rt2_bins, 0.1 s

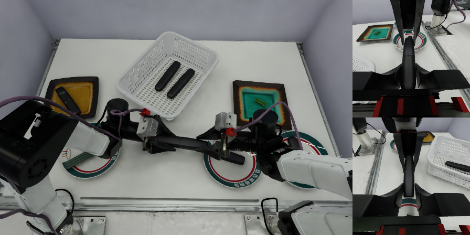R 232 -74 105, 17 96 -22, 99 -16 3, 32. L 247 5 79, -16 -98 -11, -99 17 -4, 35. Camera 1 5 707, 47 -1 -88, -2 -100 1

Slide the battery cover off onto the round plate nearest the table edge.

0 126 121 123 124 133 123 255 129 129 127 129 129 129 255
